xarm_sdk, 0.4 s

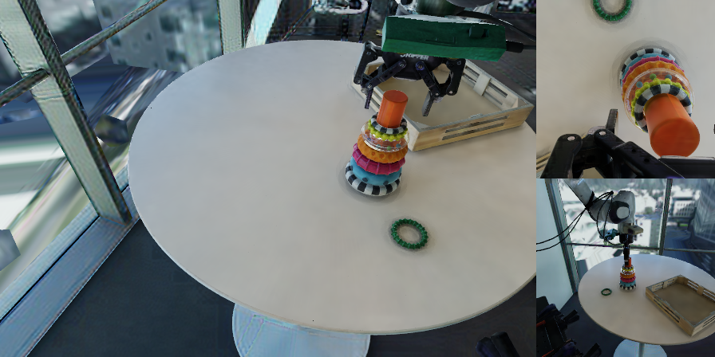R 616 74 172, 0 1 -100, 64 77 1, 88. Camera 276 494 524, 61 -33 -72, -47 -88 0
arm.set_servo_cartesian([616.1, 73.7, 171.5, 179.6, 0.0, 140.0])
arm.set_gripper_position(850)

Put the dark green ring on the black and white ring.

arm.set_servo_cartesian([530.8, 91.9, 164.8, 180.0, 0.1, 140.0])
arm.set_gripper_position(847)
